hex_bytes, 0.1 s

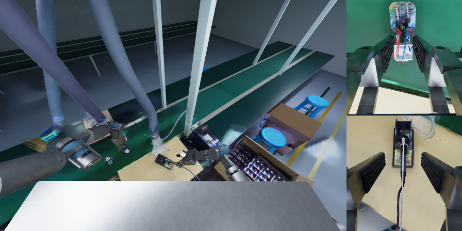R 23 853 323, -50 83 23, 41 0 91, 55. L -417 981 459, 1 100 1, 58 -1 81, 29. Base. Camera 1026, 0 75 66, 100 0 0

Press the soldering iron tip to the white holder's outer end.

7F580480480080080066D7F37F3824800800800B8E800800800
